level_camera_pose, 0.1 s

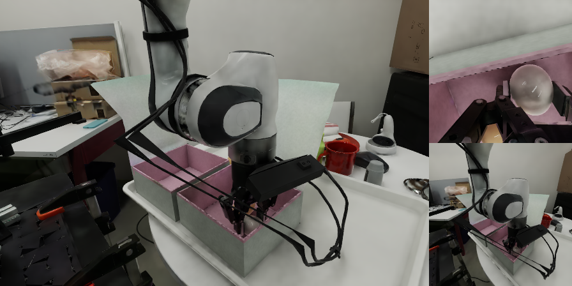R 54 359 393, -1 100 0, -88 -1 -47, 46. Camera 390, -2 39 92, 100 6 0
R514590348499600500412499453046

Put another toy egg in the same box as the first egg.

R514590348499600500412499453006
